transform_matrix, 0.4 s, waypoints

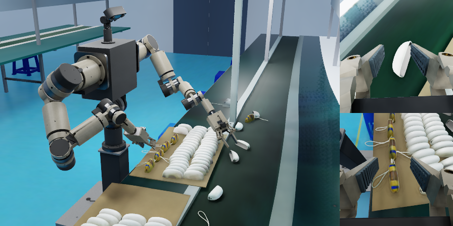R 311 -228 120, 8 71 -70, 100 -5 6, 52. L 648 63 62, 66 -43 -62, -70 -66 -29, 44. Camera 948 -1674 861, -32 88 -34, 94 34 0
right matrix: -0.003 0.997 0.079 0.311 0.700 -0.055 0.712 -0.228 0.714 0.057 -0.698 0.120; gripper: 0.052
left matrix: 0.284 -0.697 0.659 0.648 -0.622 -0.657 -0.426 0.063 0.729 -0.289 -0.620 0.062; gripper: 0.044

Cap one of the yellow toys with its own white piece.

right matrix: 0.001 0.996 0.086 0.311 0.699 -0.063 0.712 -0.228 0.715 0.060 -0.697 0.121
left matrix: -0.055 -0.712 0.700 0.620 -0.912 -0.249 -0.325 0.070 0.406 -0.657 -0.636 0.070; gripper: 0.045
